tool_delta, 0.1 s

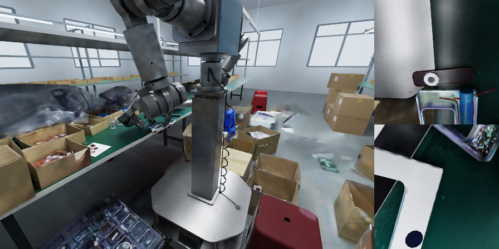R -182 379 980, -5 100 3, 73 5 -68, 65, tips -106 -37 152, -142 -110 148, -114 -125 150, -52 -80 41, -35 -101 42. L -250 325 896, 65 73 22, -74 67 -4, 77, tips -107 42 150, -141 124 144, -115 140 148, -46 83 41, -29 104 40. Camera 401, 0 37 93, 100 0 0

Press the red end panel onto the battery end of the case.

R496503500500500499496t500500500i500500500m500500500r500500499l500500500 L501502501500500499498t500499500i500500500m500500500r500500499l500500499
